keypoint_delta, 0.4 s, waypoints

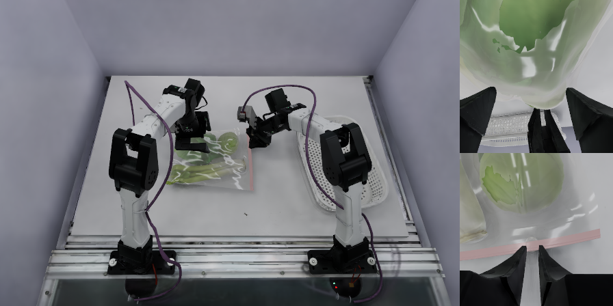R 76 927 574, -71 70 5, 14 7 99, 15. L -84 875 558, 10 99 6, 2 -6 100, 84. Camera 972, 0 87 50, 100 0 0

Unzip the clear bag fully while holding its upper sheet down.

R507492559507507522503502492 L502527496487507489483497489
